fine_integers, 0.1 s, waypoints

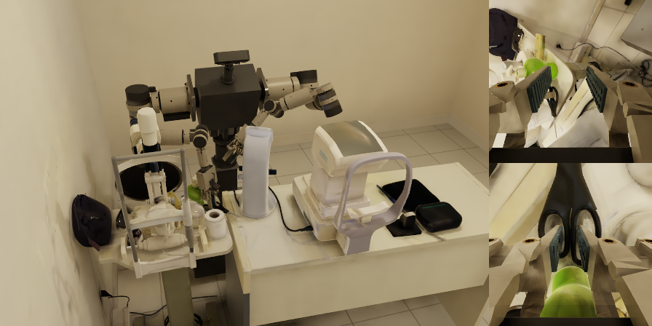R 435 -166 45, 11 10 -99, 68 -73 1, 17. L 256 -51 148, 14 -67 -73, -40 64 -66, 41. Camera 1888 -385 1265, -80 20 -56, 24 97 0
43458,-16618,4488,-28684,-11332,-2213,1695,25621,-5144,14834,6810,-28256,11403,4097

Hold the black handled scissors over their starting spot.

43920,-15897,5818,-28935,-10154,-2670,0,25677,-5138,14771,6890,-28210,11395,4106
